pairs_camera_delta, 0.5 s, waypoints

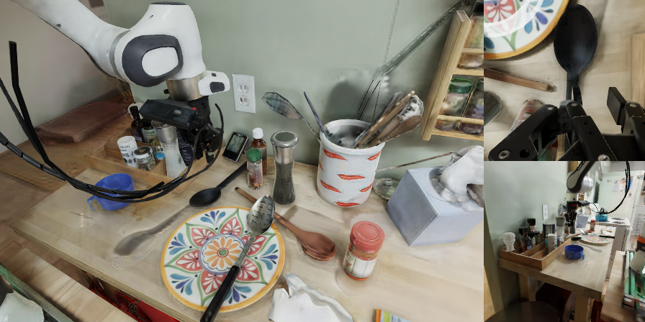R -95 -12 716, 11 81 58, -81 -27 52, 33. Camera 528, -8 -81 -58

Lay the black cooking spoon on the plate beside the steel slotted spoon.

position x=+32 y=+7 z=+20 rotation rx=-0.2 ry=+0.9 rz=-1.6 grip=-1
